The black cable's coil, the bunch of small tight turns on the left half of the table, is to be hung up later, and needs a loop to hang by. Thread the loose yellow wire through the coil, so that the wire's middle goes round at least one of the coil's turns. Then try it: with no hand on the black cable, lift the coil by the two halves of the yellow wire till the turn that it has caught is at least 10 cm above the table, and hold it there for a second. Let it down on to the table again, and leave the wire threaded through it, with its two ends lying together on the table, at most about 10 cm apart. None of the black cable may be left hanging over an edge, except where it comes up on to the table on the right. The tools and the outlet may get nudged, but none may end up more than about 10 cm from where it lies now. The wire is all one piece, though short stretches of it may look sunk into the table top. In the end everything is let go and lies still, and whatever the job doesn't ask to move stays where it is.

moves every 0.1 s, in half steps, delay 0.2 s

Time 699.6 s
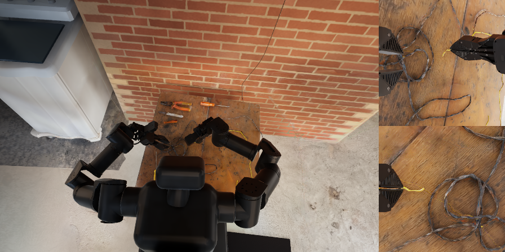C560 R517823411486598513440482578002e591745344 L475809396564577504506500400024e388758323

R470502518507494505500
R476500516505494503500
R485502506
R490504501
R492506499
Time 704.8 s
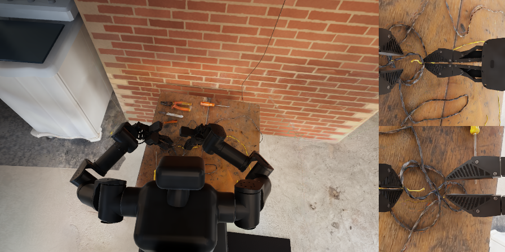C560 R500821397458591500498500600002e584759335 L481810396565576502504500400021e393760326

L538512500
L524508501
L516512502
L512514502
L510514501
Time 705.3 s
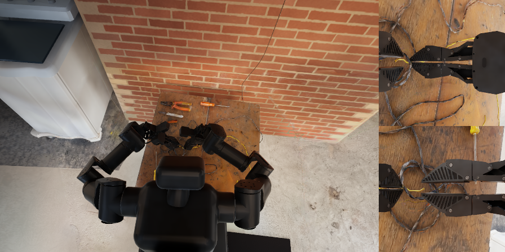C560 R500821397458591500498500600002e584759335 L489813397564577501501500400015e398763329

L508508501
L506508501
L508510501
L510512501
L510512501
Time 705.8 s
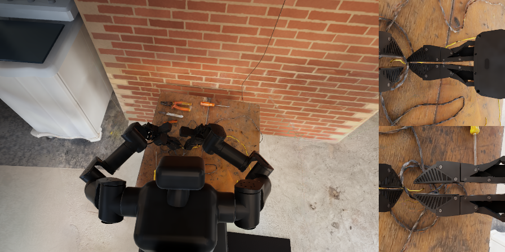C560 R500821397458591500498500600002e584759335 L491815397564577501501500400015e400764330

L504508501500500500485
L500502500500500500485
L500500500502500500492
hold
hold
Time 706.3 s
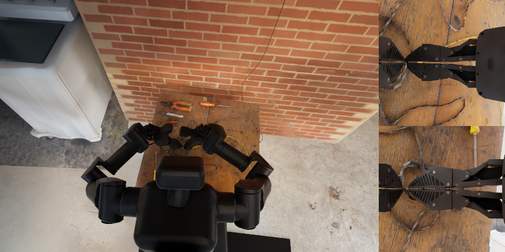C560 R500821397458591500498499600002e584759335 L493817397564577501501500400001e401764330

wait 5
R500500500500500500514
R500500500500500500513
R500500500500500500510
hold
hold
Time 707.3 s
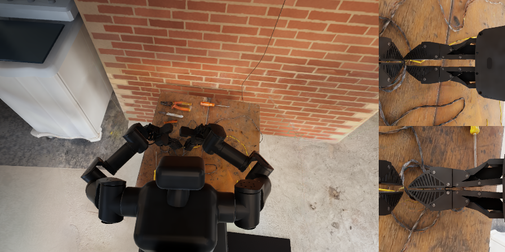C560 R500821397458591500498500600011e584759335 L493817397564577501501501400001e401764330

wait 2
R524484501
R551468501
R568468496502496498500
R568476482504490497500
R564490465505480493500
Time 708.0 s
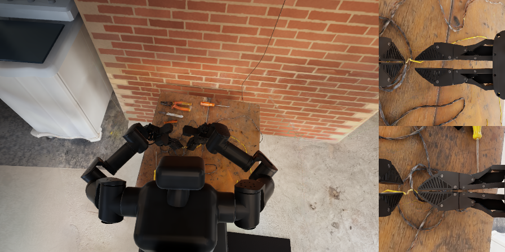C560 R506817396458591499497500600013e589757333 L493817397564577501501501400001e401764330

R562500455507474491500
R545504463505478493500
R545504463505478491505
R550502454507474491505
R545504461505480491500
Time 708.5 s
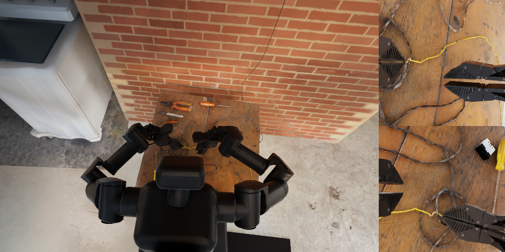C560 R520814388463593496478496597014e603751327 L493817397564577501501501400002e401764330

R547506461503480492500
R550502454505474491500
R547504463505480491500
R545504461505478493505
R552502452507472491505
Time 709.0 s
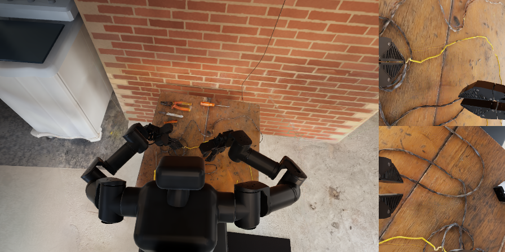C560 R531815377471595493457493590017e613744320 L493817397564577501501501400002e401764330

R547504463505480491500
R543504461503480493500
R550502454505474491500
R547502461505480491500
R543502461505478493500
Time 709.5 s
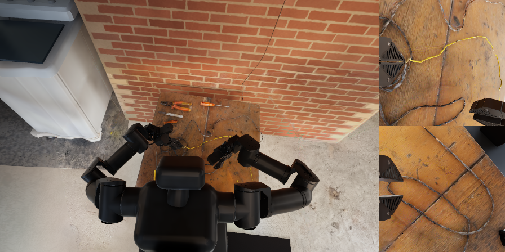C560 R542815367479597492438493578022e620735313 L493817397564577501501501400002e401764330

R550502454507474491500
R545502461505480491500
R545502459503478493505
R550502454505474491505
R547504461505480491500
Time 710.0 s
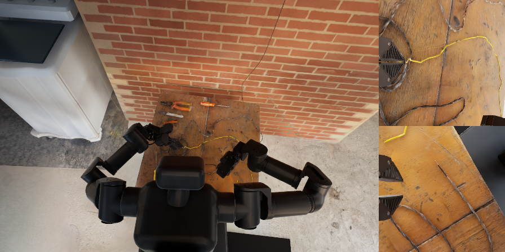C560 R553815357486599494422493563022e626725306 L493817397564577501501501400002e401764330

R541502460505478493500
R547502459505476491500
R543502459503480492500
R525500476501490496500
R519500481502492498500
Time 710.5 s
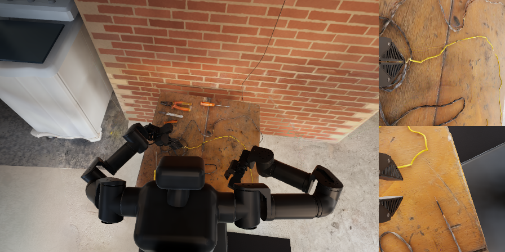C560 R564815347494600497410496544026e629714300 L493817397564577501501501400002e401764330

R521502481504490497500
R523502478501490496500
R519500481499490496500
R514500488502492498500
R513500490502494498500
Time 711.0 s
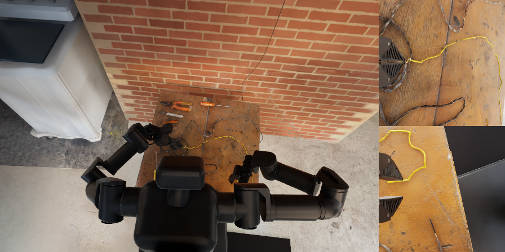C560 R569815342497600498407498536026e630708297 L493817397564577501501501400002e401764330

R512500488500494498500
R512500488502494498500
R514502488
R509502491
R506500497
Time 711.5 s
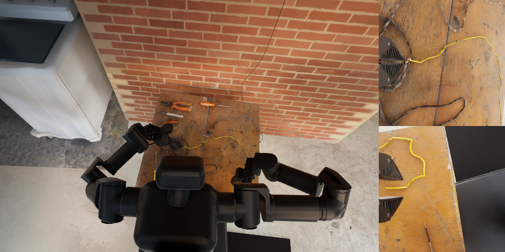C560 R572815339499600500405499530026e630705295 L493817397564577501501501400002e401764330

hold
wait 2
R502518498500492498500
R499536496500484498500
R499528496500490500500
R499524496500492500500
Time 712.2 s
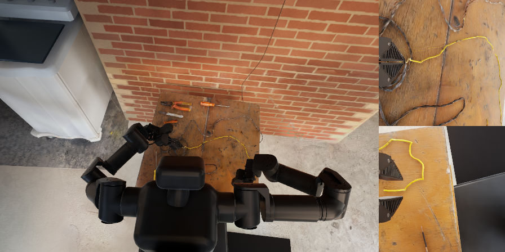C560 R573818338500600500403500526026e630705295 L493817397564577501501501400002e401764330

R502526498500490500500
R499528496498492500500
R502518498
R500514498
R502514500
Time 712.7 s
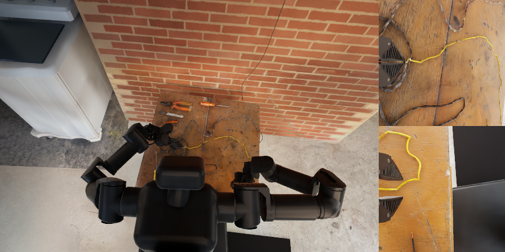C560 R572824338500600500402500518026e630711297 L493817397564577501501501400002e401764330

R502516500
R502516500
R500516500
R500514500
R502508500500500500474
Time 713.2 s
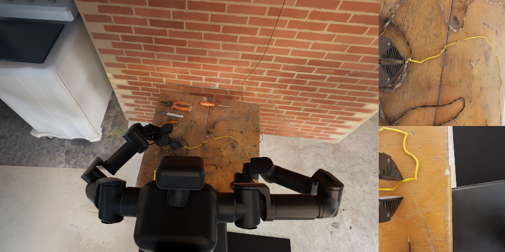C560 R572827337500600500402500518026e630713298 L493817397564577501501501400002e401764330

R502504500500500500474
R502502502500500500483
hold
hold
hold
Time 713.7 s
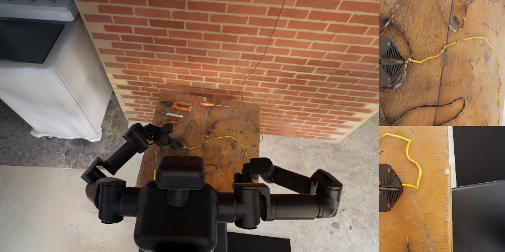C560 R572828337500600500402500517002e630714298 L493817397564577501501501400002e401764330

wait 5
R502482500 L486492502
R502462500 L472484502
R500452512502506502500 L464476503
R499452522505512505500 L466474501
R501454534508520511500 L462466501500496498499
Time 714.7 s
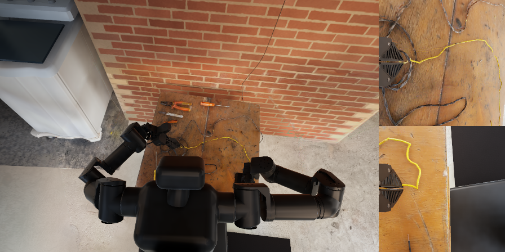C560 R572824337499600499402499519002e630710297 L489815398564577501501501400002e398763329

R500456542508528515500 L458460502499492496499
R503456546508530515500 L454456503501492496499
R503456546508530515500 L454456503502492498499
R502456544508530513500 L454456503502492498499
R502456544508530513500 L456456502501492496499
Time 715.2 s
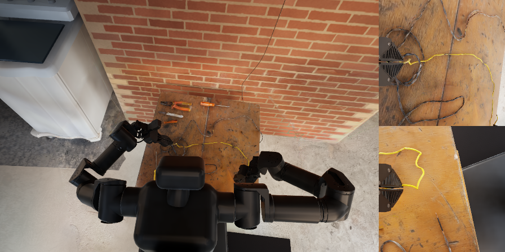C560 R571813346487599505409486540002e630700293 L478806398566575505506501400002e391759325

R500458542506530515500 L454458503500492498499
R500458542506530515500 L454458503500492498499
R502458544508530515500 L454454503502492498499
R502458544508530515500 L452456503502492498499
R500458540506530515500 L454456503502492498499
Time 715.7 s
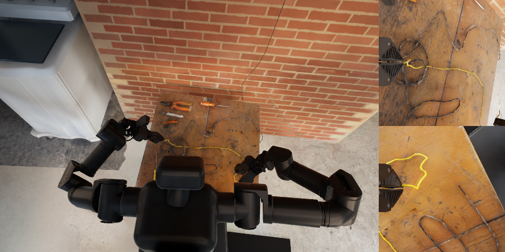C560 R571802357476596516427471562002e629692288 L467794399567574510513501401002e383754320

R500456540506530515500 L454458503500492498499
R500456542508530515500e492474487 L454456501499492496499
R500458542508530515500e492476489 L452456503501490496499
R500460538506530515500 L452458503502492498499
R498458539506530515500 L452458503502492498499
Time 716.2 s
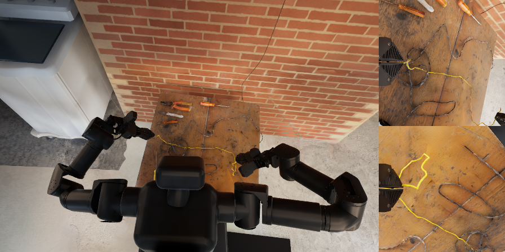C560 R571791368468590531453457577002e628687284 L455783399568572515520501402002e377748315

R498458541506530515500 L452456503502492498499
R498458541508530515500 L452456503500492498499
R498456541508530515500 L454456503500490498499
R496456539506528515500 L452458503502490498499
R496454541508528515500 L454458501502492498499
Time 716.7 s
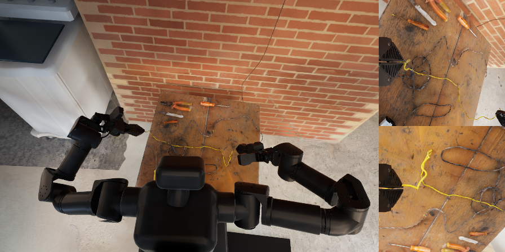C560 R570781379467583545484448584002e627685281 L443772400569570520527501404002e372743310

R496454543509530517500 L454456503502492498499
R494454539509528517500 L454454505501492496499
R493450535508528515500 L456454502499490496499
R492448529506526513500 L462452503500490498499
R492444527508522513500 L470448502502492498499
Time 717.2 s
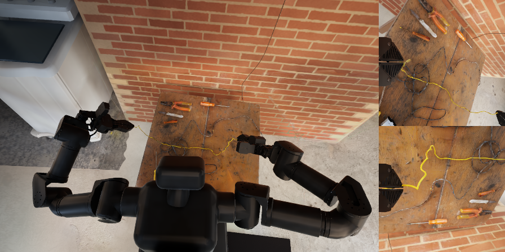C560 R571771389470575559516443581002e628687279 L432760400569568525534501406002e370740307

R493440523505510507500 L476446501
R494440515 L480444503
R496434513 L486440504
R499432510 L492436503
R501430508 L496436501
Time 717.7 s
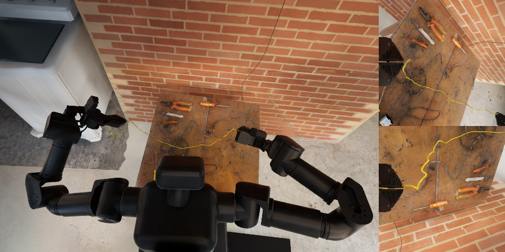C560 R569758394472572564530443577002e628688279 L425747400569567528538500408002e368734307

R503430506e492482487 L498438500
R505430505e492482487 L500438502
R505434503 L498436502
R502434502 L496436503
R503430504 L496438503
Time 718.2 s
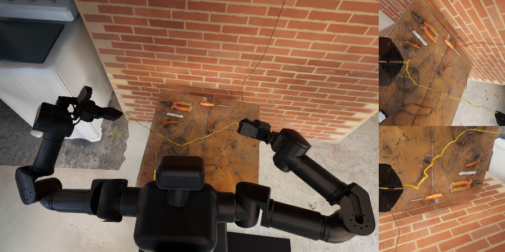C560 R569742395472572564530443577002e627686277 L425731400569567528538500407002e366722310

R501430504 L496438503
R501430504 L497438505
R499430504 L489440506
R499430504 L491448505
R498432502 L496444503
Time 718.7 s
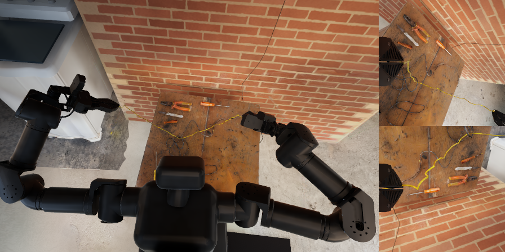C560 R570726395472572564530443577002e627686277 L425714400569566529538500407002e364698306

R498434502 L498440502
R498458502 L498464502
R498484502 L498490502
hold
hold
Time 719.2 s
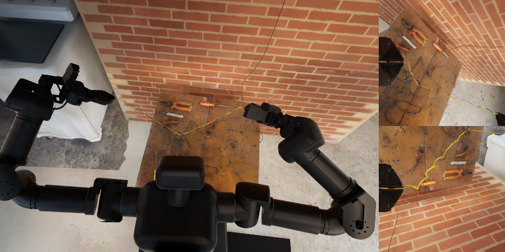C560 R569712395472571565530442576002e628686281 L425702400568567529539501408002e367684305

hold
hold
hold
hold
hold
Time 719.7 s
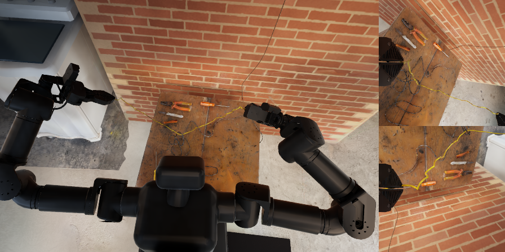C560 R569712395472571565530442576002e628686282 L425702400568567529539500408002e367684305

hold
hold
hold
hold
hold
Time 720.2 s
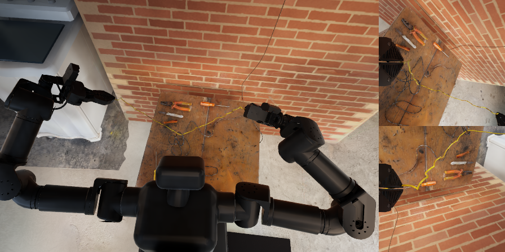C560 R569712395472571565530442576002e628686281 L425702400569567529539500408002e367685305

R502530500 L502530500
R502560502 L506558499
R504564497 L508560497
R503562495 L508558497
R504568497 L506566499
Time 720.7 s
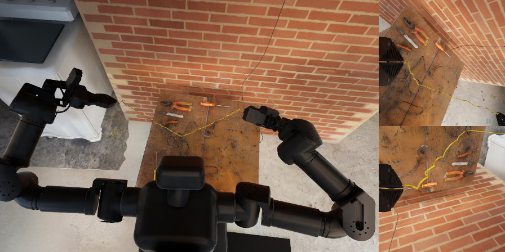C560 R570720395472571565530442576002e627686279 L425710400569567529539500408002e366692306

R503564495 L508558497
R503564495 L516550496e509612533
R502570498 L512556498
R499566494 L510556497
R501566494 L507558495
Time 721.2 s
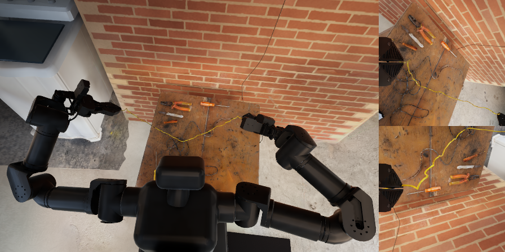C560 R571735396472570566530441575002e627686276 L426725401568567529539501408002e365717311

R501572496 L506566497
R501568492 L508560497
R499566494 L508558497
R500570498 L508566499
R497566494 L508560497
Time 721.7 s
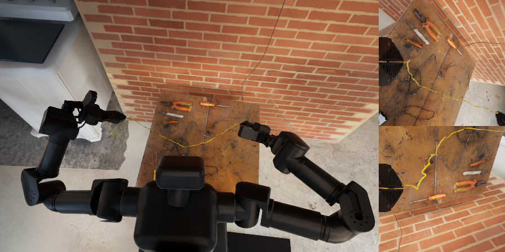C560 R571751396473571565530442575002e627686277 L427741400569567529539500408002e367731309

R499562494 L514556496
R500564498 L522560499
R499554496 L521552495
R497548496493508505500 L531548493
R498548500487514508500 L542550494
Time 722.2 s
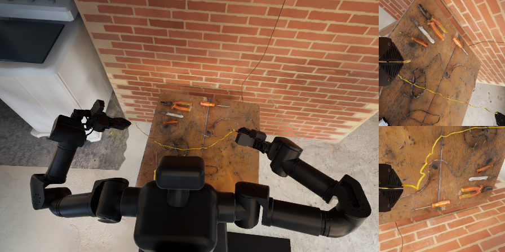C560 R571766395473571565530442576002e628690281 L431756400569567529539500408002e370740306

R496540499487510506500 L537542491498504500499
R494530503489512508500 L543536492
R495530505485516510500 L554536494502502500499
R494528503485514508500 L557532490
R495520507487514508500 L557530492
